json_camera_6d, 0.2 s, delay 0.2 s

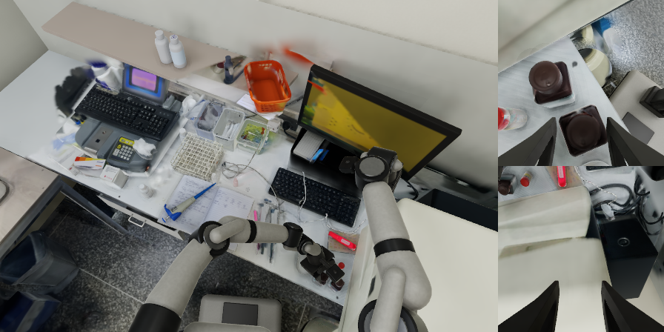R 366 72 787, 31 56 76, 53 -77 35, 36. L 261 386 999, 37 82 43, -81 51 -28, 43. Camera 1128, 1 -48 -88
{"right": {"position": [0.366, 0.072, 0.787], "rotation": [-0.790, -0.293, 0.538, 0.527, -0.773, 0.354], "gripper": 0.036}, "left": {"position": [0.261, 0.386, 0.999], "rotation": [0.451, 0.243, -0.859, -0.811, 0.512, -0.282], "gripper": 0.043}}

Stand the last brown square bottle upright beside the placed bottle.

{"right": {"position": [0.366, 0.073, 0.787], "rotation": [-0.790, -0.293, 0.538, 0.527, -0.772, 0.354], "gripper": 0.036}, "left": {"position": [0.245, 0.354, 0.960], "rotation": [0.454, 0.243, -0.857, -0.810, 0.514, -0.283], "gripper": 0.051}}
